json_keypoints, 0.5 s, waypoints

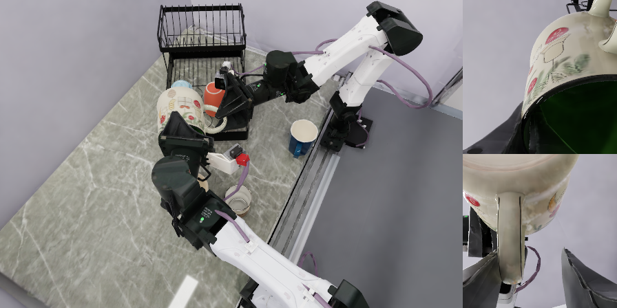R 261 32 302, 56 83 6, 3 6 -100, 45. L 307 115 374, 36 -93 0, -1 -1 -100, 7. Camera 32 390 862, 25 -44 -86, -88 -47 -1
{"right": {"points": [193.9, -67.6, 294.1, 259.7, 29.9, 334.3, 261.7, 33.6, 269.4]}, "left": {"points": [264.0, 227.5, 373.4, 306.5, 115.2, 360.5, 306.8, 115.4, 387.4]}}

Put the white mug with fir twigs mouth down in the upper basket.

{"right": {"points": [209.8, -33.6, 305.5, 275.1, 60.9, 352.9, 279.9, 67.6, 288.9]}, "left": {"points": [263.3, 226.7, 372.2, 306.6, 114.8, 362.2, 307.0, 115.0, 382.2]}}
